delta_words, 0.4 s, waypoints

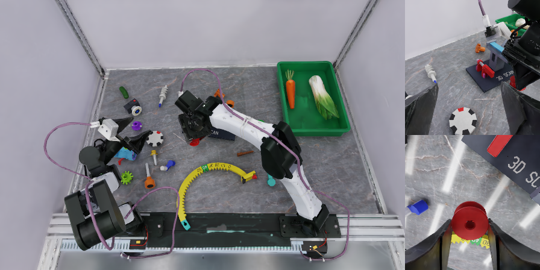R -69 862 459, -28 92 26, 90 16 41, 43. L -249 742 450, 64 -15 76, 76 0 -65, 81. Camera 948, -4 88 48, 100 4 0

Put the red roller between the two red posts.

R right 43 up 37 near 7 tipnear 10 cw 8 tipleft 5 close 14 L right 43 up 3 away 21 tipnear 7 cw 8 tipright 3 close 11
